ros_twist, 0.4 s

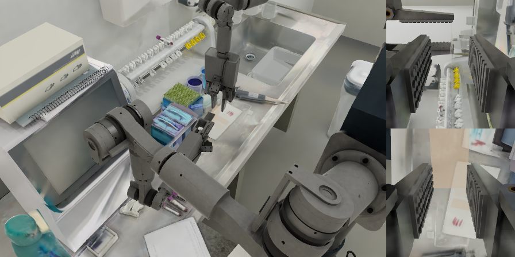R 407 -47 218, 1 -1 -100, 99 16 1, 25. L 397 22 206, 16 -99 0, 0 0 -100, 28. Camera 15 649 961, 39 -55 -73, -82 -58 0

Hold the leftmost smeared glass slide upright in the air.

right_twist: {linear: {x: 0.000, y: 0.000, z: 0.000}, angular: {x: 0.00, y: 0.00, z: 0.00}}
right_gripper: {position: 0.019}
left_twist: {linear: {x: 0.003, y: -0.018, z: 0.001}, angular: {x: 0.01, y: -0.01, z: -0.01}}
left_gripper: {position: 0.021}
